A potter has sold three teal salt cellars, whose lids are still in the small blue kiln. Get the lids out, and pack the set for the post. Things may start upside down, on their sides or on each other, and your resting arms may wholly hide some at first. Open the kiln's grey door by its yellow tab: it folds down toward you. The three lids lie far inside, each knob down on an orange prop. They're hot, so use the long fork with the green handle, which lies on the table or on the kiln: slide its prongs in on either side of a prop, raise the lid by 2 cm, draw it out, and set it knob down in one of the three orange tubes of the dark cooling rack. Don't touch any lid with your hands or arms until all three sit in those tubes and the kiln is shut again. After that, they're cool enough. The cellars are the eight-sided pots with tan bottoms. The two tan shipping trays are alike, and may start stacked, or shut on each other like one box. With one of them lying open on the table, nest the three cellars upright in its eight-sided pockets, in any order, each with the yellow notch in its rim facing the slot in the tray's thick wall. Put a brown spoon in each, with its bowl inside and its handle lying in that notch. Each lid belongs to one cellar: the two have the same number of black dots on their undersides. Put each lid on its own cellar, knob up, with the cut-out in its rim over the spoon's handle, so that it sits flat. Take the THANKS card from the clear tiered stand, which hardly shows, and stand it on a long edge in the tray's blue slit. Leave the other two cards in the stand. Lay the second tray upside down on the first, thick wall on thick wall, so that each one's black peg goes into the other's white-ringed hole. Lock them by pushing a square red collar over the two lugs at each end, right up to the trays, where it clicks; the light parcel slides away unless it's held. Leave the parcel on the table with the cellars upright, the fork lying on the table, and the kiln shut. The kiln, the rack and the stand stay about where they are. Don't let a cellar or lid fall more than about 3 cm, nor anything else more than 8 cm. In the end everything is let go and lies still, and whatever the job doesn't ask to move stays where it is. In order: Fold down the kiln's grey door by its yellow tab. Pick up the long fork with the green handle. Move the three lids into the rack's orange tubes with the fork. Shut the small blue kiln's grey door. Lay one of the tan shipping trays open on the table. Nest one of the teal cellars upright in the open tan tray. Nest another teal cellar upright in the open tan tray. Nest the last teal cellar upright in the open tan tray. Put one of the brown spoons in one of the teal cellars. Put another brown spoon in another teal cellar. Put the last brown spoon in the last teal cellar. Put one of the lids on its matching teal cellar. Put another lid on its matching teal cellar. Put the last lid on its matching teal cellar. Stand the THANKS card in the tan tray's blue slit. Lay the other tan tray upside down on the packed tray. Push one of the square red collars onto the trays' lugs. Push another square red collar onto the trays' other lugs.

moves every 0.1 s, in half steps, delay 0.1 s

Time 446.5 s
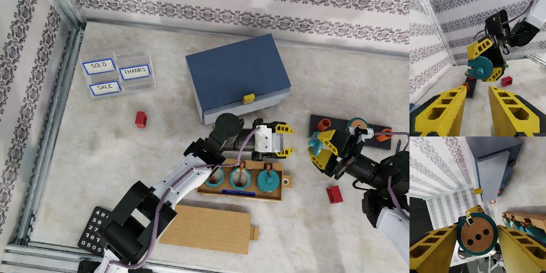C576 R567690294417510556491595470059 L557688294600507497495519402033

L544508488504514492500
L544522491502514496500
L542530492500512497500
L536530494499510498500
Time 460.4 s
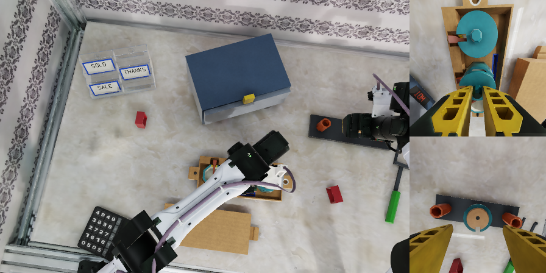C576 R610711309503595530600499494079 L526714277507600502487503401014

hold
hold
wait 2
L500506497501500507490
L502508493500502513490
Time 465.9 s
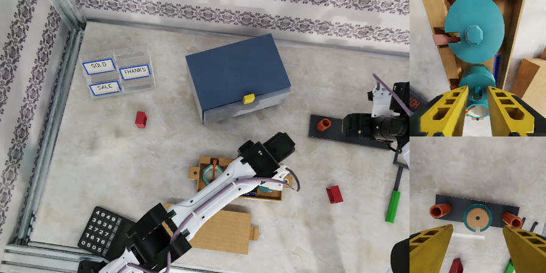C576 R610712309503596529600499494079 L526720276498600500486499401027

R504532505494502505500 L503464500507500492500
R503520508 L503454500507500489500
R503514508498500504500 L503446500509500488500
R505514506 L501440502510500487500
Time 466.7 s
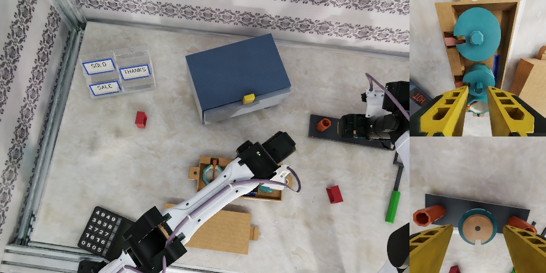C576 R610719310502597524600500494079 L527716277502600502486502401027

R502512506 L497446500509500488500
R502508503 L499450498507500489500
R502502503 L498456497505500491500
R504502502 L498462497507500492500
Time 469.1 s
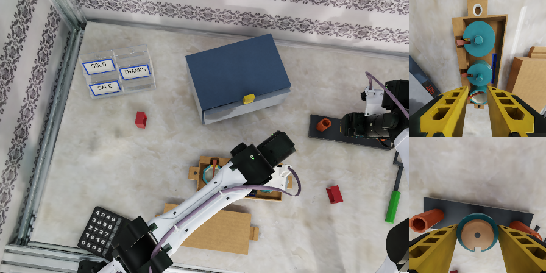C576 R610721311500597525600501494059 L527708277507600506486507401027

R499500493497500500460 L501504502
R498488494502500499490 L510490510498496484506
R498476494503500498490 L518474519497492467506
R498464494506500498490 L513462520493490452500
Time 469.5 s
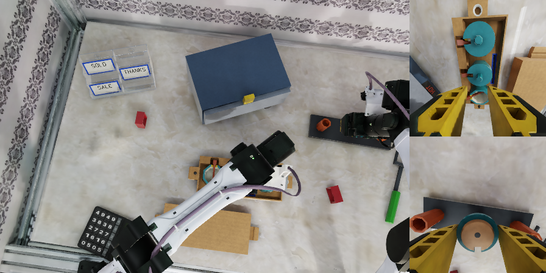C576 R610721311500597525600501494059 L527709277509599505487506401033

R498452494509500498490 L506438521494486441500
R495428494514500499490 L509414518497486431500
R495406494519502498490 L518402516500486426500
R477394490522506508490 L521406514499486427500
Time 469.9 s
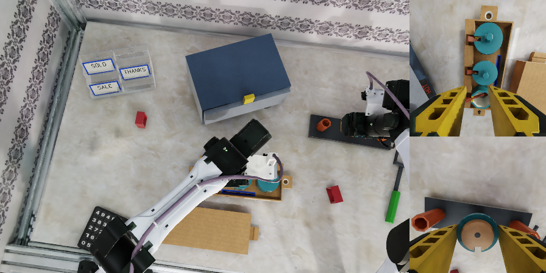C576 R610717311501596527600501494059 L523705281531595503498504400033

R457396488522508518490 L520412515497486428500
R431418481514514534490 L518414516497488428500
R415442476507518548490 L516410518497488428500
R402456473499520557490 L518406519500488429500
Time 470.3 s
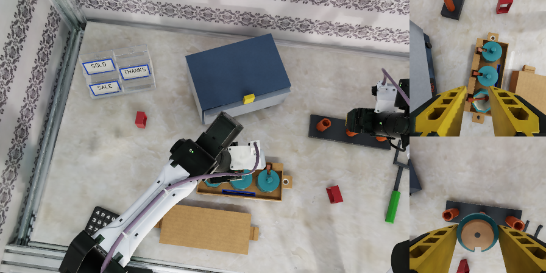C576 R606706311493593535599511489059 L521700284554584505510500400033

R392458473496520559490 L518400519501490428500
R388450474494520561490 L515404519504490428500
R389444473493520562490 L513406520506490427500
R391440472491520563490 L511410520506490427500
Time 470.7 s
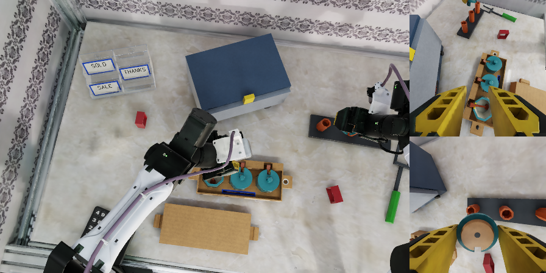C576 R594704309473590533591536478059 L520695288573567510519493402033

R392440470488520563490 L511408520509492427500
R392440470483518562490 L507404522509492427500
R391440469480516562490 L505398522511492427500
R394438469477514561490 L501394520514492428500
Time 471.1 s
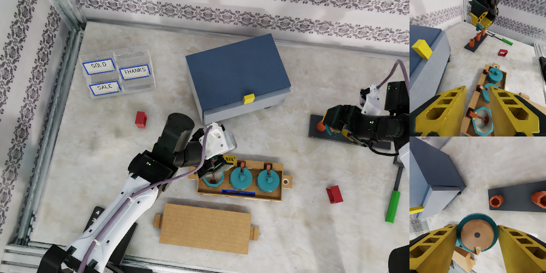C576 R581700307453583530576556466059 L518693292587546517527483405033

R395438471476514560490 L497392515516492426500
R396438472473512560490 L493392511517492428500
R398440474472510558490 L490392510517492431500
R398440474469508558490 L501412507514496438500
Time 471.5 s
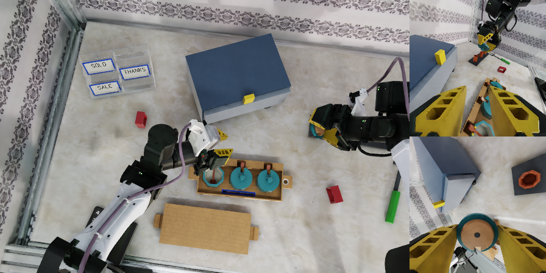C576 R569696305435572525558568454059 L516688295594521526531475408033

R399444475465508556490 L511438507509500444500
R400446477462506555490 L525466503507506464500
R403450480459504555490 L536476500507510479500
R405454480457502555490 L529466495510508487500
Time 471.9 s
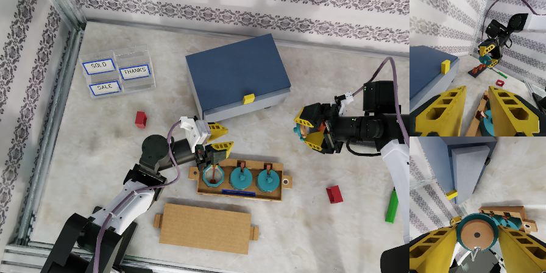C576 R556690302421559518540571442059 L518688298596506529529467410033

R408458481454500552490 L525458493514508489500
R410460479453498550490 L516454495514506489500
R415458483458498546490 L512456496514504489500
R432462485464498539490 L512460496513504490500
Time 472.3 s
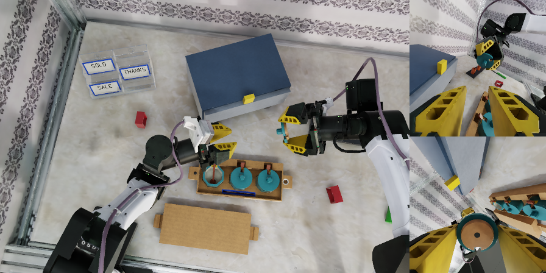C576 R545687300411545508526564427059 L519688297596505527527467410033

R441464490470496534490 L512460496513504490500
R450472491474496528490 L510466497512504493500
R454476493477494526490 L508476497509504495500
R457476491482494522490 L503488498505502496500
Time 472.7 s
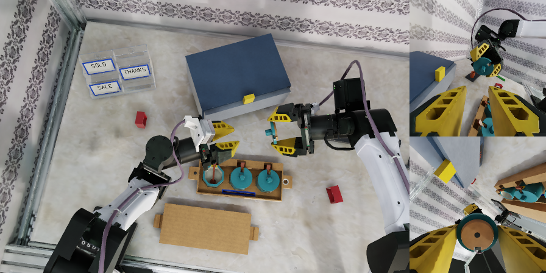C576 R539685299407536503519556419059 L521683298596500526525471408033

R461474493486494521490 L502496496
R464478490488494520490
R464482490488494517490 L500504497
R464486487487492516490 L499506498
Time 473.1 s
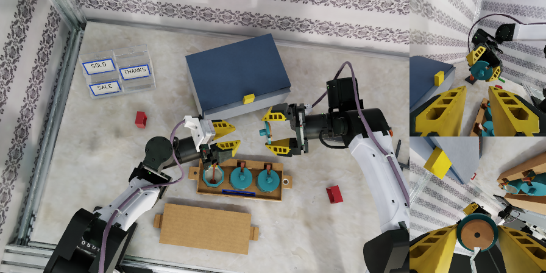C576 R535683299405532501517553417059 L521682297597499526524472407033

R467490488488492514490 L499506498
R474492490491494512490 L499506498
R481488492494494512490 L497506500
R484486492496496511490 L499506498
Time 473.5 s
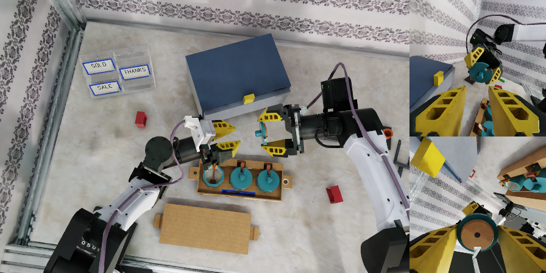C576 R533684299405531499517551416059 L521682297597499526524472407033

R483486491496496511490 L500506500
R484486492496496511490 L498506501
R487490490496496508490 L498506501
R490496490497496505490 L498506501
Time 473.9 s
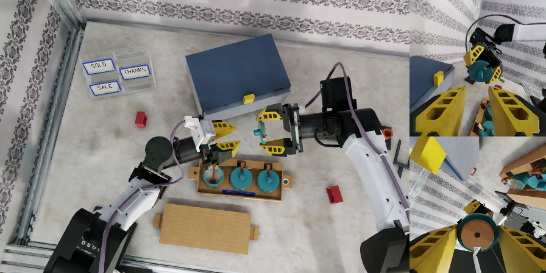C576 R532682299404527498516551415059 L521682297597499526524472407033

R497500492 L498504501
R499502496 L497504500
R500504497
R500504497
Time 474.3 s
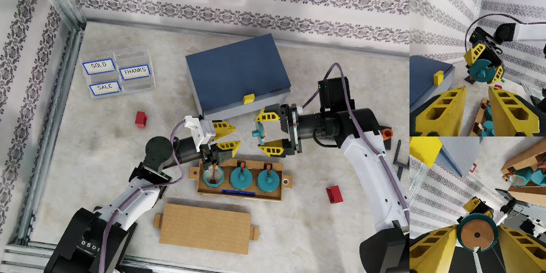C576 R531682298403526497516551415059 L521682297597499526524472407033

R502504499
hold
hold
hold
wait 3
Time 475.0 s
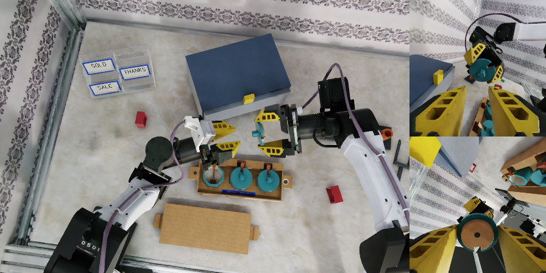C576 R531682298403526497516550415059 L521683297597499525524471407033

hold
L516494498508506497500
L531486494513512494500
L529486495515510493500
L539476497517512492500
L540464499519510492500
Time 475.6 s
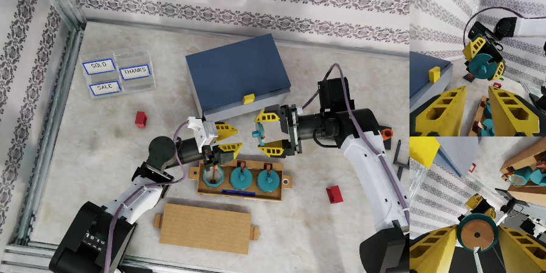C576 R531682298403526496516550415059 L523686296598499522521471407033

L541464503519510492500
L537468501517508492500
L532476502513506494500
L531478504512506496500
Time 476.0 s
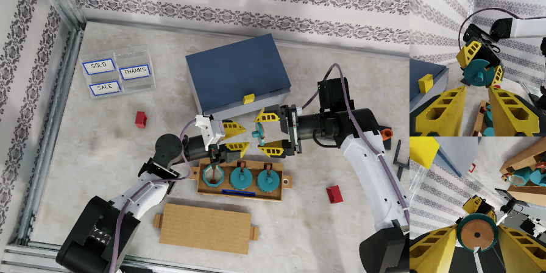C576 R531682298403526496516550415059 L528684297598497518517474405033

L525476503512506496500
L527476505512504496500
L528480503511504494500
L527482502509504495500
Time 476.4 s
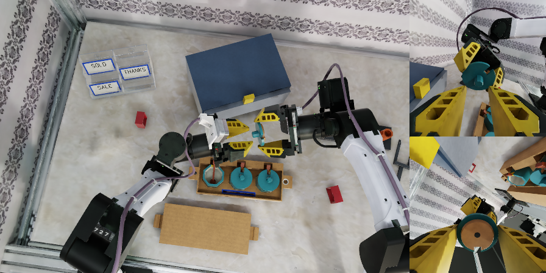C576 R531682298403526496516550415059 L530684297599496517515475404033

L522480503509504495500
L517476502509502495500
L515476503511502494500
L514478502509502495500
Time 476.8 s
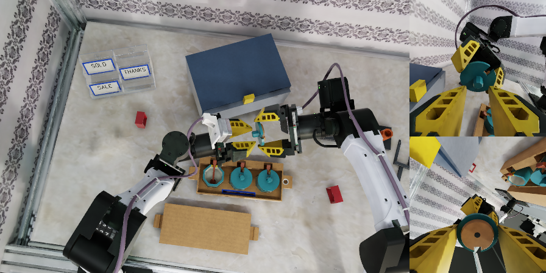C576 R531682298403526497516550415059 L531684297599496516514475404033

L514478502509502495500
L511480501508502497500
L506488501506500498500
hold
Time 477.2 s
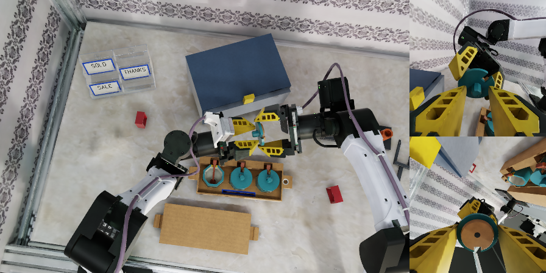C576 R531682298403526497516550415059 L532681297599493515513478403033

hold
L500502500503500500467
L500502500503500500467
L502502499503500500487
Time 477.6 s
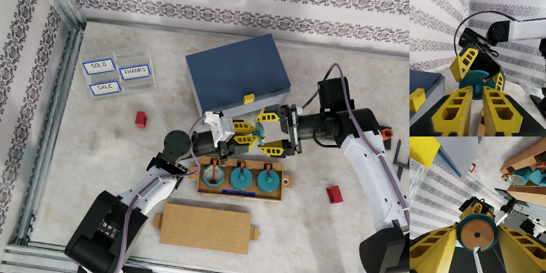C576 R531682298403526496517550415059 L532681298599493515514478403013

L500502497501502502488
L500502497501502502488
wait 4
R500500500500500500521
R500500500500500500521
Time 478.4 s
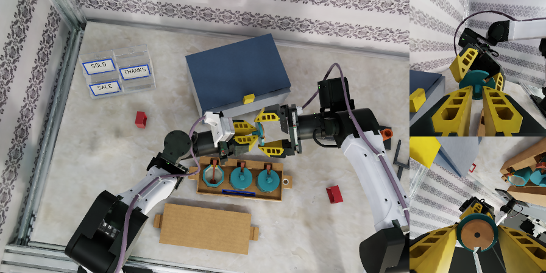C576 R531682298403526496517550415061 L532681298599493515513479403013

R500500500500500500518
hold
L499500506494496499490
L499500506494496499490
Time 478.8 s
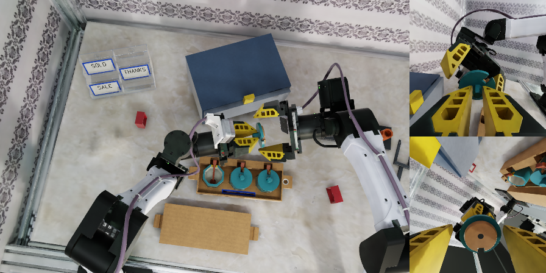C576 R531682298403526496517550415079 L533681297599494513511481403013

R528494490496500501500 L499500506496496498490
R555488482493498501500 L499500506
R562486492496500501500 L501498504
R564488503498502501500 L499498506
R539496497 L492514509484486505490
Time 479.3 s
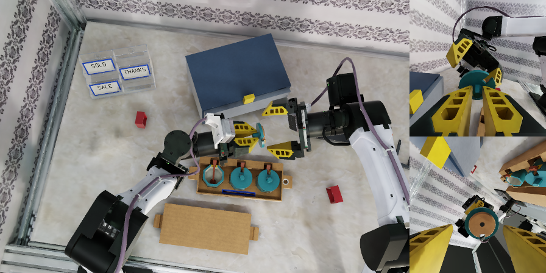C576 R539680299404527498516552416079 L533681297599494513511480403013

R515498490 L484530515473476511490
R503500485494498502500 L475538507464468516490
R501500489495498504500 L468532495458464518490
R501498492 L466516486460462517490
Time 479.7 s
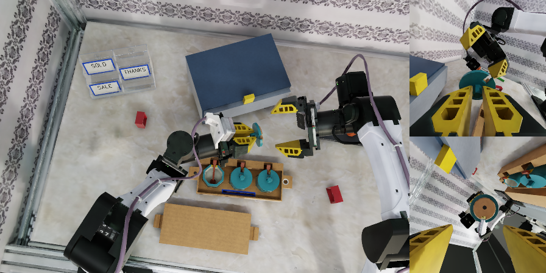C576 R541679299404527498517552416079 L531689297597504524524466409013

R501498492 L466506486462460517490
R501498494 L462514487459460519490
L459526487456458522490
L456534486453458522490
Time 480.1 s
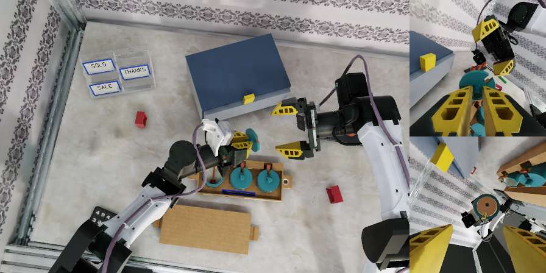C576 R541680298404527497517551416079 L528689295591518538542453422013

L456536484453458522490
L455536482453458522490
L454534480455458523490
L452528482456458522490
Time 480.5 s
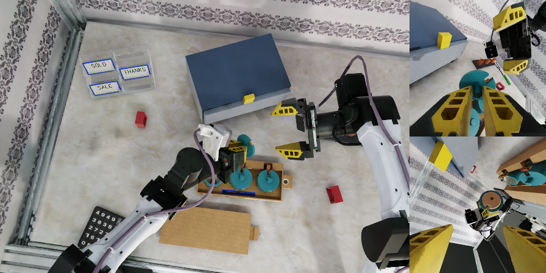C576 R541679298403526496517551415079 L524694291580538547560443444013

L454518483458458521490
L459504487461458518490
L460494485462458517490
L459494484461458515490
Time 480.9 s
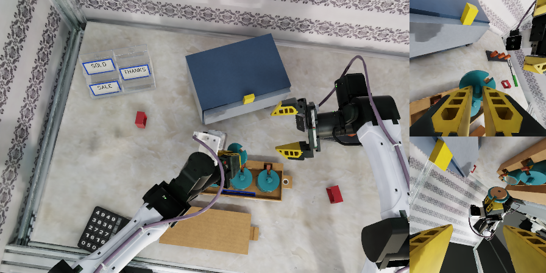C576 R541679298403525496516551415079 L520699288565557550575441469013

L457498481460458517490
L455502479461458518490
L457504478461458518490
L456508476459460519490
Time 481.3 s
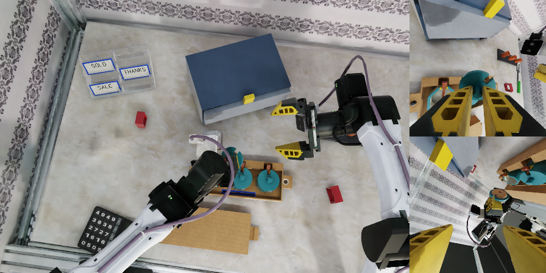C576 R541679298403525496516551415079 L517699285551571548583444495013

L456518476456460522490
L455528475453460524490
L455534469453460527490
L451532467453460527490
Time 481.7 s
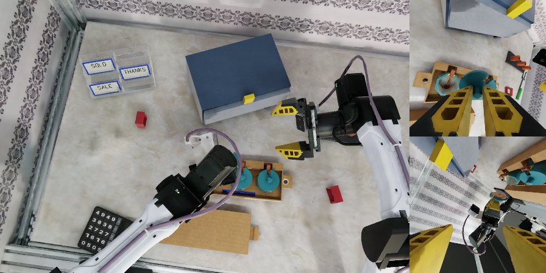C576 R541679298403525496516551415079 L514700283537584540585452521013

L451530467451460526490
L450526468453462524490
L450526466453462524490
L451526467453464524490
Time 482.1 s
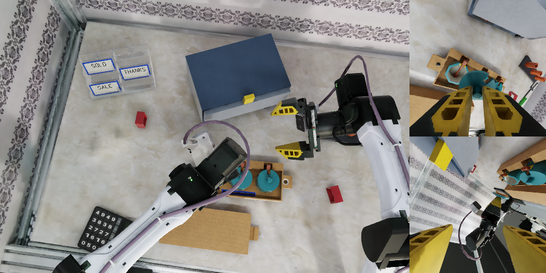C576 R541679298403525496516551415079 L511702281523593527583466544013

L456524466452464523490
L462530474458470521490
L464536477464478519490
L469536476470484516490
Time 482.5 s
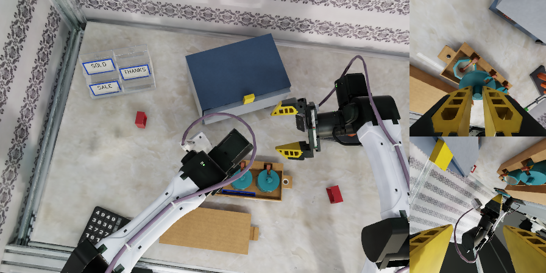C576 R541679298403525496516551415079 L510705280513598515578480559013

L471526480474490513490
L476518483480492511490
L480516488483494508490
L480518488485496507490
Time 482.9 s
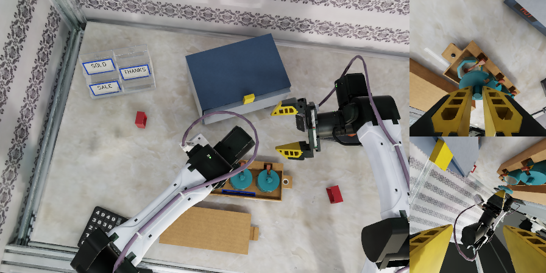C576 R541679298403525496516551415079 L509709279509599510577487562013

L480522488486496508490
L481522489486498508490
L480520491486498508490
L481514489488498507490
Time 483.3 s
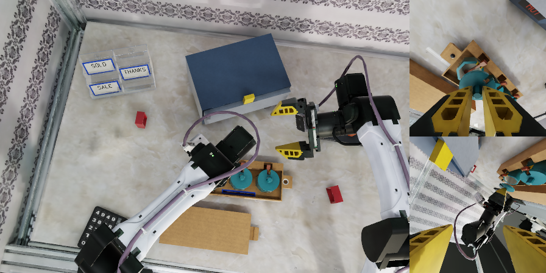C576 R541679298403525496516551415079 L509712279507599508577490563013

L481506489489498506490
L483502491490498503490
L480502491490498503490
L480502491491498505490
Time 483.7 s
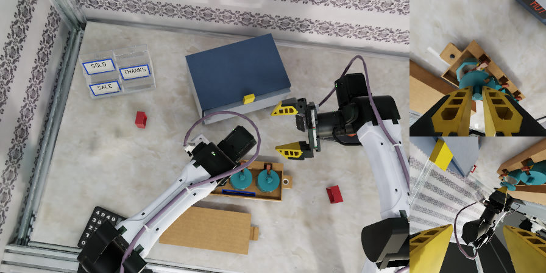C576 R541679298403525496516551415079 L509712279507599507577490563013

L481502489491498505490
L487502490492500503490
L493500491
L496500495
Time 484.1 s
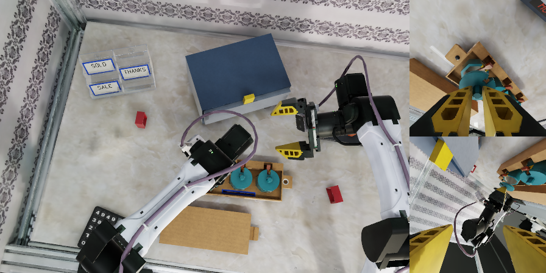C576 R541679298403525496516551415079 L507712278505600504576494564013

hold
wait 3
L500506503500500503490
L500512503
L500518503498500504490
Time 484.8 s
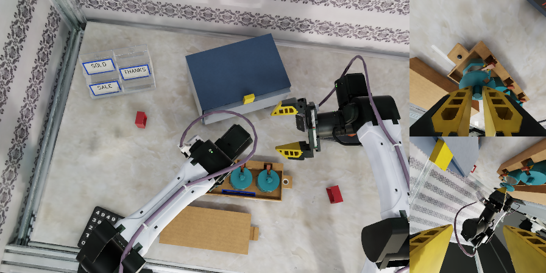C576 R541679298403525496516551415079 L507713278504600503576495564013

L500522503497500505490
L500524503497500505490
L500522503497500505490
L500516503
